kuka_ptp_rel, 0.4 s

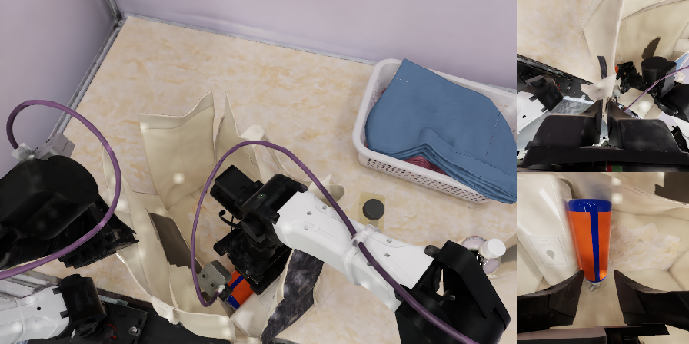R joints 61 113 85 -60 -11 -88, 185 24 60, -18 13 -98, 52 86 2, 61. L joints -47 45 72 -87 -16 -82, 110 206 263, 52 -17 -84, 50 -73 46, 6. Camera -11 -4 801, 44 9 -89, 24 -97 2

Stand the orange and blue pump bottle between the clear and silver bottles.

R: PTP_REL {A1 0.00, A2 1.47, A3 0.95, A4 -0.13, A5 0.14, A6 -2.65}
L: GRIP(0.0)
